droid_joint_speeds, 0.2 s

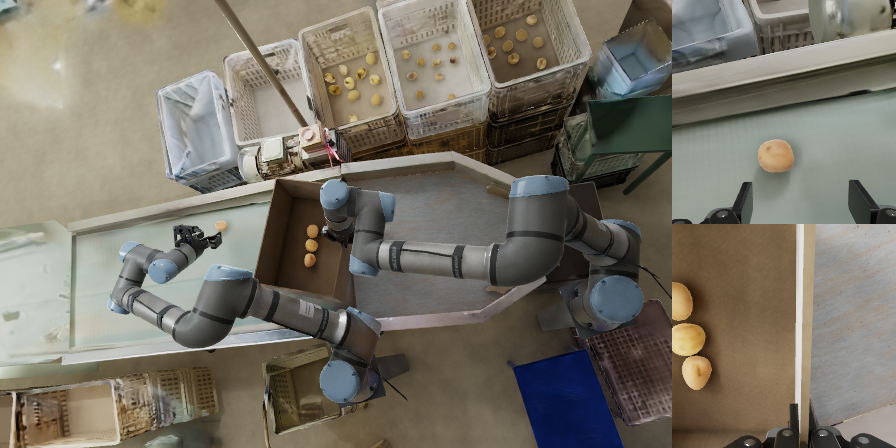R joints -26 -124 -70 -69 105 90, 389 260 193, -17 21 -96, -45 -89 -12, 5. L joints -37 -142 -54 -244 -57 251, 615 741 95, 52 -20 -83, -37 -93 -1, 68. Camera -1 -4 1607, 30 18 -94, -27 -93 -27

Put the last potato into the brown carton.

[0.00, 0.00, 0.00, 0.00, 0.00, 0.00, 1.00, 0.00, -0.02, 0.02, -0.01, 0.00, 0.00, 0.23]
